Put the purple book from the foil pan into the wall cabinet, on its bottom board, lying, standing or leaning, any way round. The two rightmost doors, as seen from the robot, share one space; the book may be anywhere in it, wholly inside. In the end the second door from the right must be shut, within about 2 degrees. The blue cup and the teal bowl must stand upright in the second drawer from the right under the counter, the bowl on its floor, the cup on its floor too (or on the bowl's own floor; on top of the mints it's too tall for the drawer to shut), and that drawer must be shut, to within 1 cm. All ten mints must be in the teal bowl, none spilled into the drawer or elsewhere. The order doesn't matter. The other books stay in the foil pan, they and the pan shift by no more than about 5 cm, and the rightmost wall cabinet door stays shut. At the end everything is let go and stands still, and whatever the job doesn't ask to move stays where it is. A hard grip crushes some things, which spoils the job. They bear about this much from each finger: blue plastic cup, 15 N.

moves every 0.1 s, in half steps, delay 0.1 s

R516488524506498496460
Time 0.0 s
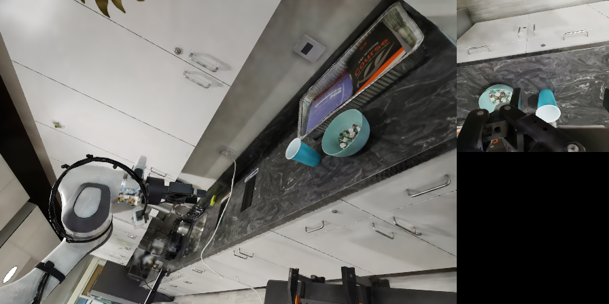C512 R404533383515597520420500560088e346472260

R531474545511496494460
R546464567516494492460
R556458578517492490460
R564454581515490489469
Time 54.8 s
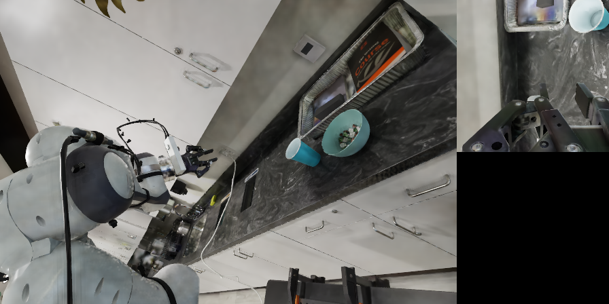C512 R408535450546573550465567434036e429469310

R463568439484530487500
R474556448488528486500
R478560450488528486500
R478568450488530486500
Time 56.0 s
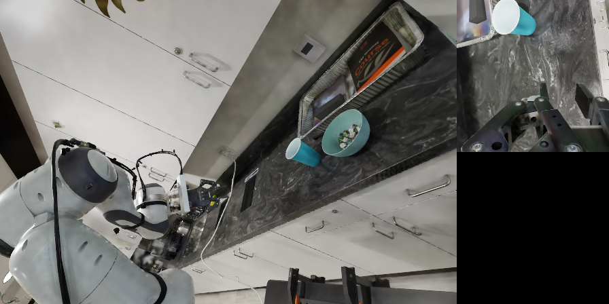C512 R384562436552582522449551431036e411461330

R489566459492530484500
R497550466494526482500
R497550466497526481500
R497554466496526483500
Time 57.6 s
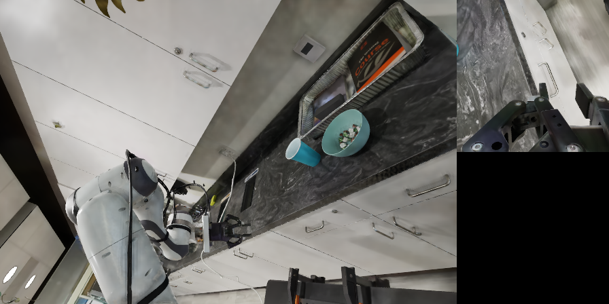C512 R363602422560580490432544442036e394477366

R505578478505522472500
R508564482504518474500
R511568483508518471500
R516570487509518467500
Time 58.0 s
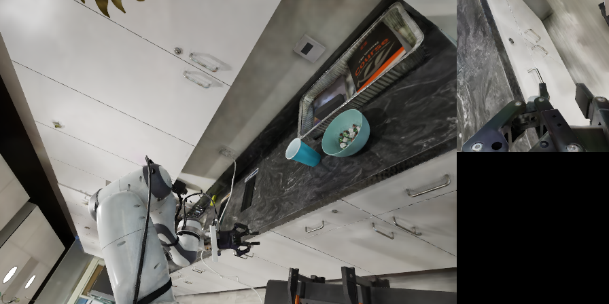C512 R359614419564575485431548446036e390486375

R519578486512518462500
R519560491511514468500
R523564492515512463500
R531566498518512458500
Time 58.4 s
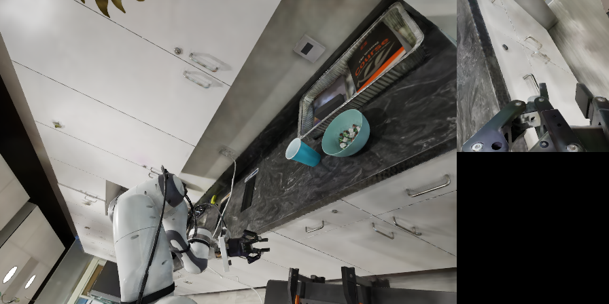C512 R359625416571568482434557452036e383497382

R535558499518510458500
R538564503522508453500
R543570505526506448500
R540550508523506455500
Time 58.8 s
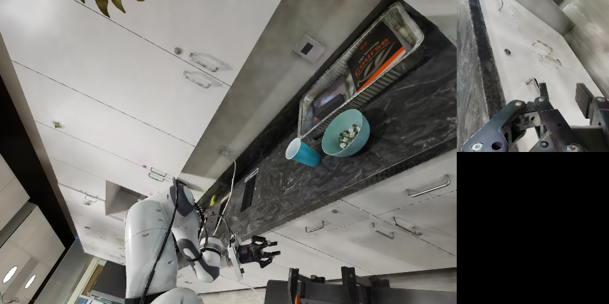C512 R361636416581556483443570457036e374509386

R543554511523502455500
R548556520526500454500
R545544521523500460500
R550550525525496461500
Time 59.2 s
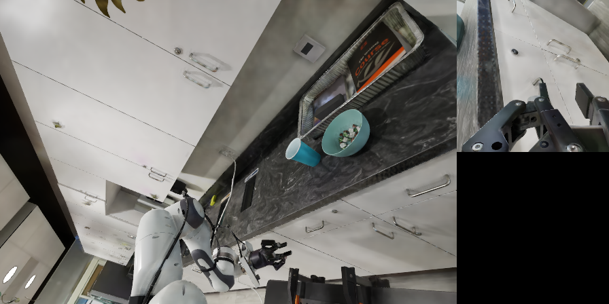C512 R365647417590542488457582463036e364523388

R551550528527492461500
R554548531526490463500
R543530522521492470500
R537524520519492475500
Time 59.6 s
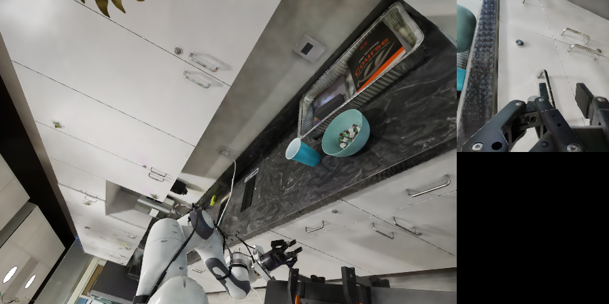C512 R371656421595530496470590469036e358535387

R532516522517492479500
R534512523517492479500
R533510520517492481500
R531508515516494483500
